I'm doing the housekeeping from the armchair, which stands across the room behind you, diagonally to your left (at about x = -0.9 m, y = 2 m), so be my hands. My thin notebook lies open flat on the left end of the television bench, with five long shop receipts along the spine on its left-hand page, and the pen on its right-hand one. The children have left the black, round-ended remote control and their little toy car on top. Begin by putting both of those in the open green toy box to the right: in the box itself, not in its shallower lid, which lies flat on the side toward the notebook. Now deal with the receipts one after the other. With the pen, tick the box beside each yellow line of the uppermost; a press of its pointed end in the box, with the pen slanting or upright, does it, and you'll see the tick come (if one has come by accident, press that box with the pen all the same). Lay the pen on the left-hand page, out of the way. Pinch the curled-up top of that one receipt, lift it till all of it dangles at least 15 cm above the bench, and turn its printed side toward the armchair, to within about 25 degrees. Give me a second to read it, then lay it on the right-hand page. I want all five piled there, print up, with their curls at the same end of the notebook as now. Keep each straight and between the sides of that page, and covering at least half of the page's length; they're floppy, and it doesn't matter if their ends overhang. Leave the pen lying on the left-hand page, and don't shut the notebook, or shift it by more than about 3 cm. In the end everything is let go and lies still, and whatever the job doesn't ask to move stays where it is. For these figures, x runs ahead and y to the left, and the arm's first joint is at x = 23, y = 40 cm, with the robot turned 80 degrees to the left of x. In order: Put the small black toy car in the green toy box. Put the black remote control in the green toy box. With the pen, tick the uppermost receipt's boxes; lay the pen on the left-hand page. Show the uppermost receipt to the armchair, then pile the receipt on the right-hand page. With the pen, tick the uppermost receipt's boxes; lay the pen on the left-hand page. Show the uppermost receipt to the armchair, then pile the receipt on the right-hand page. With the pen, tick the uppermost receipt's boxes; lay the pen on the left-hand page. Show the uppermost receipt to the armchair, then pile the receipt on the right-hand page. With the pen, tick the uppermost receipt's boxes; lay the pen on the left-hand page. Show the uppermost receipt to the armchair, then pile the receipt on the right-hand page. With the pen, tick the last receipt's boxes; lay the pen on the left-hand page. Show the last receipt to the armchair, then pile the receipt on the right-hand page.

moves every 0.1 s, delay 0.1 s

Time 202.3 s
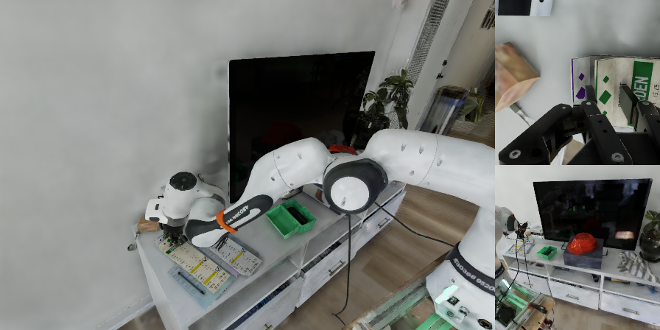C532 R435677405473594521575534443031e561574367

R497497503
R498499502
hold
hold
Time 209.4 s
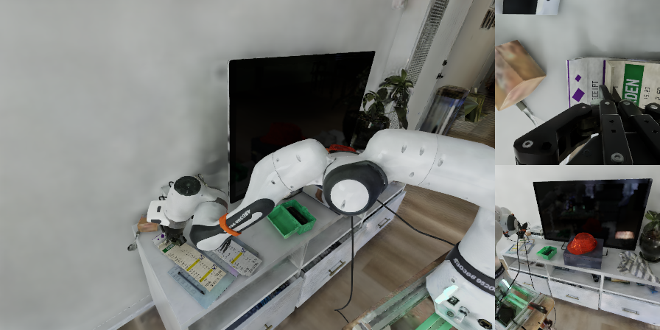C532 R434678405467591524573540445003e560572368

R532502479498501496498
R534502479498501496498
R535502479498501496498
R534502480499501496498
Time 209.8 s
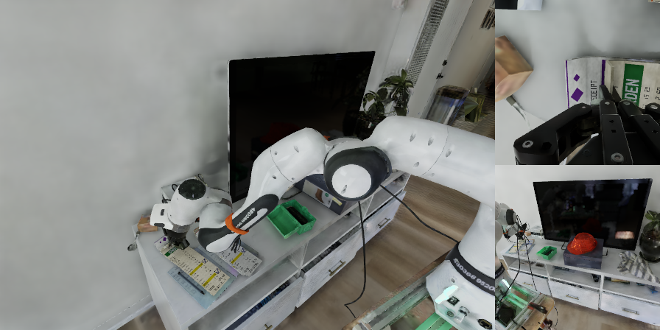C532 R438678401467592523573540445003e560564369

R533502482499501496498
R530502484499501496498
R527502486499501496498
R526489486498501494498
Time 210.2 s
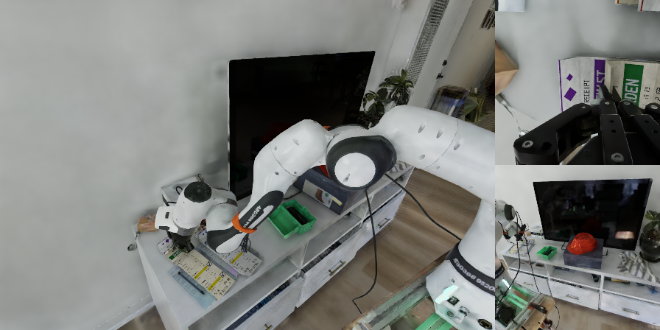C532 R443678398467592522573540445003e559557370

R526476485497500493498
R529455483495500490498
R530435482493501489498
R532419479492500488498
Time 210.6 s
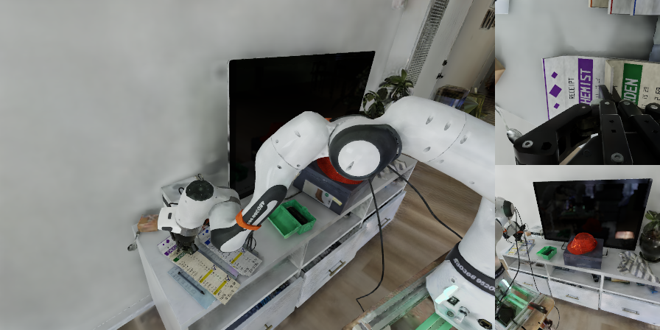C532 R447675395472594520575535443003e560550371

R528431483494499490498
R533431479494498490498
R540434474494498489498
R545430469493498488498
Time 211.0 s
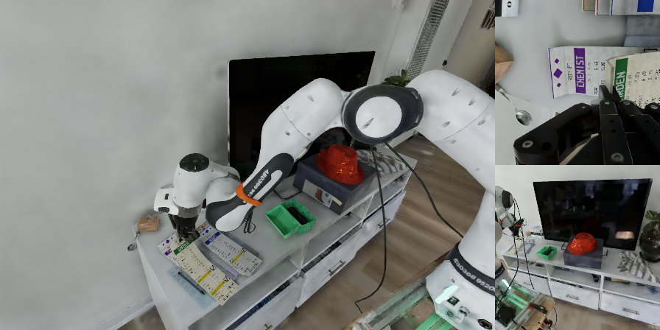C532 R453657391481597513576523440003e565533373

R537443476495497490498
R539439477495497491498
R542436476495498490498
R544428475494500490498
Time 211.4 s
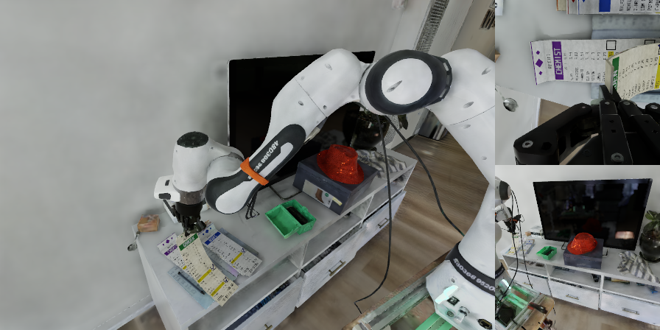C532 R459645385488599508578514439003e569521373

R536440481496500492498
R536436483497501493498
R536432485497505494498
R537425486497508494498
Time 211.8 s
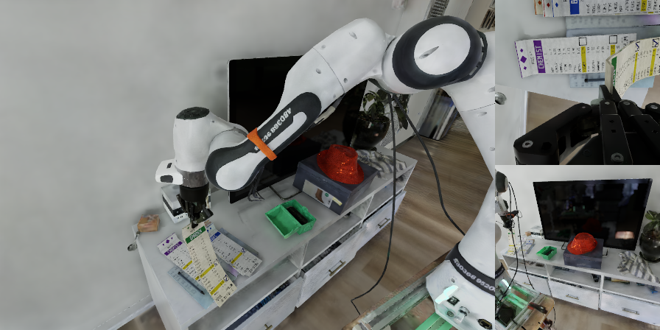C532 R466630380495600502576505435003e576510372

R536416491498513495498
R530434494500510496498
R529433495501513497498
R528433496501517497498
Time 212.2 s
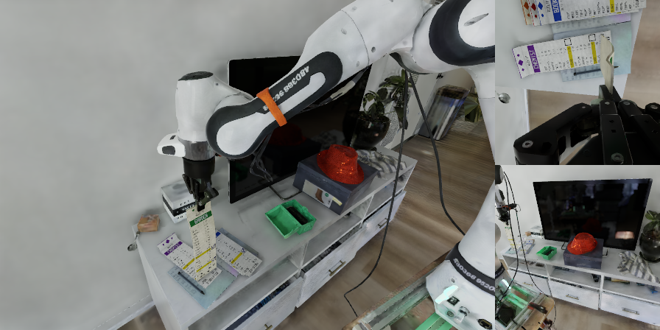C532 R472609379498600499568500426003e585499369

R528425498501521497498
R528418500502524498498
R527414501502525498498
R526417500502524498498
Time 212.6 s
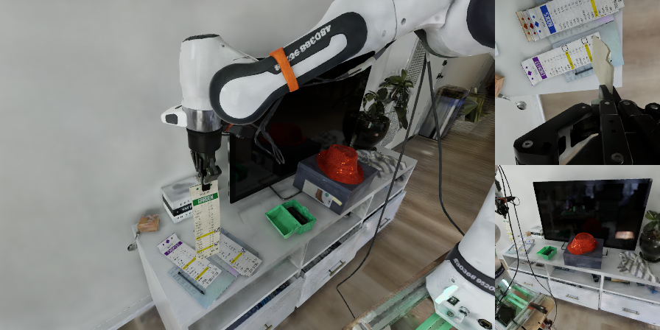C532 R477590380499600498549499413003e592491364

R524422500501522498498
R519445499501524498498
R514466498501526498498
R511483497501528498498
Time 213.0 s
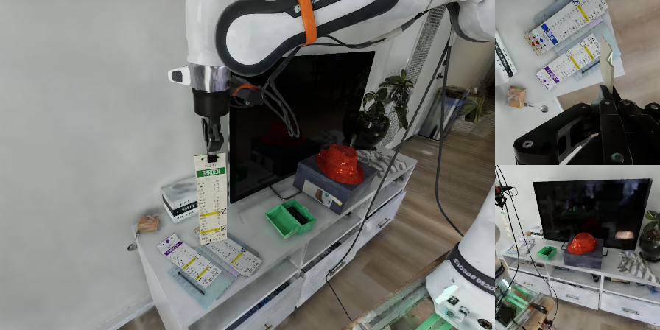C532 R481573381499600499526500403003e598486360

R509491497501528498498
R509492496501520498498
R508492495501512498498
R508492494501505498498
